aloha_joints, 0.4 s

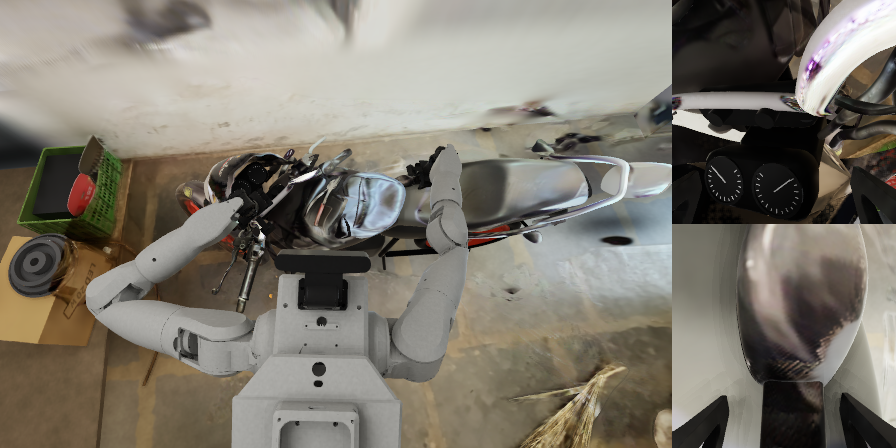R joints -57 -27 58 19 15 26 74, 710 -398 915, -8 29 -95, 98 17 -3, 66. L joints 28 66 -38 -131 -35 5 89, 442 253 1183, 28 3 -96, -65 74 -17, 89. Camera -7 -21 2316, 34 -1 -94, 2 -100 1
[0.488, 1.160, -0.660, -2.287, -0.608, 0.083, 1.550, 0.99, -0.989, -0.474, 1.014, 0.337, 0.264, 0.454, 1.293, 0.74]

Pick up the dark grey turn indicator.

[0.488, 1.160, -0.660, -2.287, -0.608, 0.083, 1.550, 0.99, -0.990, -0.467, 0.995, 0.327, 0.275, 0.462, 1.287, 0.75]
